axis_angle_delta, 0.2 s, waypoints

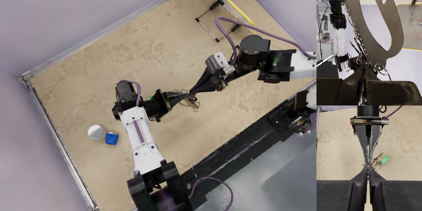R 263 49 212, 20 95 -24, 98 -21 1, 2. L 268 78 186, -19 -89 -42, 98 -20 -2, 2. Camera 159 252 809, 20 -14 -97, -55 -83 0

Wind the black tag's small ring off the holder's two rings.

right position: -0.1 0.1 0.1; rotation: 0.54 -0.84 0.06 0.1; gripper: 0.2
left position: 0.0 0.3 0.2; rotation: -1.00 -0.04 -0.02 0.7; gripper: 0.0
